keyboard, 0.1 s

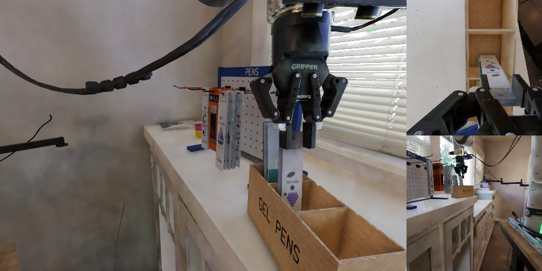R 136 94 307, 3 99 -16, -99 0 -15, 33. Camera 272, 0 27 96, 100 0 0

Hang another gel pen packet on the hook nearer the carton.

> r10 x14
